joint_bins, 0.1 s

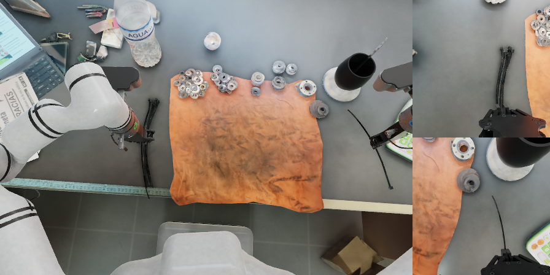R joints 56 49 -116 -51 -91 -110 162, 330 -426 57, -11 -4 -99, 34 -94 0, 3. L joints -71 -67 116 89 88 105 -240, 333 178 30, 3 0 -100, 1 -100 0, 11. Camera 151 10 739, 26 0 -96, 2 -100 1

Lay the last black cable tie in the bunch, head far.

129 129 127 132 128 127 88 0 126 134 124 125 123 134 131 45
